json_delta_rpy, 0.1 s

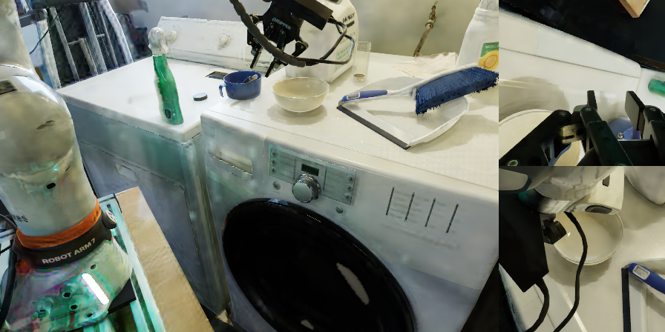R 449 121 129, -35 30 -89, -55 70 45, 35. Camera 91 -494 355, 37 74 -56, 87 -49 -7

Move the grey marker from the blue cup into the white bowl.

{"arm": {"position": {"x": 11.6, "y": 19.4, "z": -4.0}, "rotation": {"roll": 1.5, "pitch": 0.2, "yaw": 3.0}, "grip": 0.29}}
